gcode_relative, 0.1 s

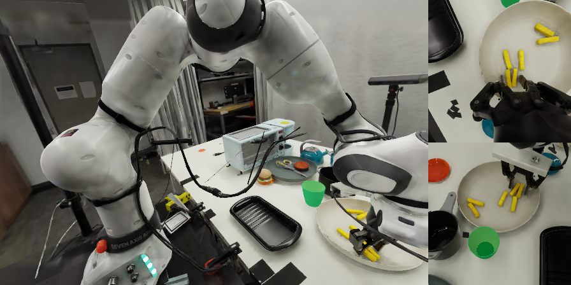R 527 -277 22, 8 23 -97, 93 -36 -1, 49. Camera 61 -420 504, 40 86 -32, 87 -46 -16

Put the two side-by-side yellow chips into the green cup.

G91 G1 X0.0 Y0.0 Z0.0 A0.0 B0.0 C0.0 S45.7
